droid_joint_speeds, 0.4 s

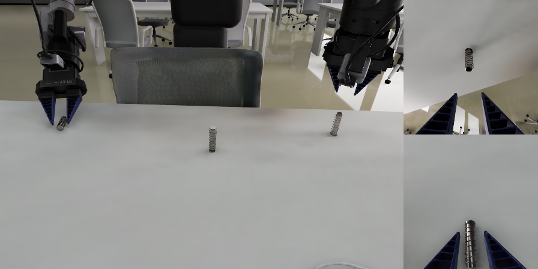R joints 22 -57 22 -96 -35 -11 -81, 304 -369 19, 83 22 -51, 26 -97 0, 36. L joints -69 62 -72 -84 87 91 81, 328 317 117, -27 15 -95, -50 -87 0, 36. Camera 901 3 332, -86 -2 -51, -2 100 0

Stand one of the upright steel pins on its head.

[-0.25, 0.28, 0.31, 0.81, 0.20, -1.06, 0.09, 0.65, 0.00, 0.00, 0.00, 0.00, 0.00, 0.00, 0.00, 0.65]
